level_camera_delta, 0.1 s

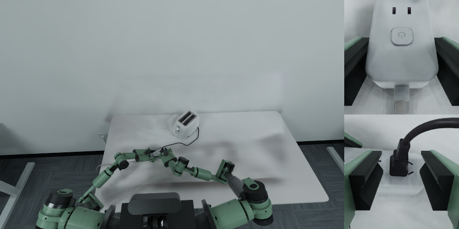R -48 1208 630, -29 59 75, 87 -15 46, 34. L -109 1251 619, 67 64 37, 48 0 -88, 49. Camera 1272, 1 77 64, 100 -2 0

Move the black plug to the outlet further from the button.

R526466470494500499510 L500500500500500500489
